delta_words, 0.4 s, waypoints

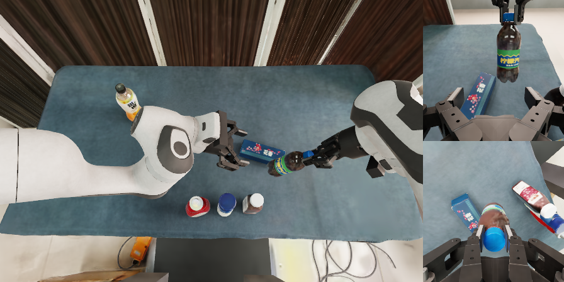R 281 635 218, -49 87 0, -59 -33 -74, 27. L 100 662 255, 81 58 2, 1 1 -100, 85. Camera 863, 0 92 39, 100 0 0

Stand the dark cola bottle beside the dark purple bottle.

R right 11 down 20 near 69 tipaway 1 ccw 1 tipright 15 close 27 L right 3 up 3 near 7 tipnear 1 cw 1 open 1
